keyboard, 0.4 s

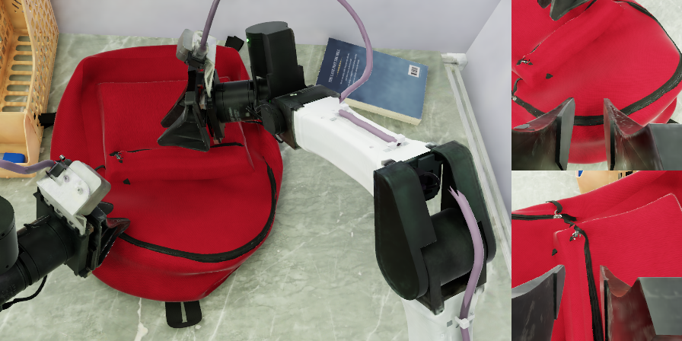R -61 637 442, -96 28 -2, 2 13 99, 32. L -113 617 283, 61 30 73, 77 -1 -64, 27. Camera 760, 10 86 51, 99 -12 0

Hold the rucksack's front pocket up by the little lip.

R> d4 f8 w5 i1 q5 j3 L> z2
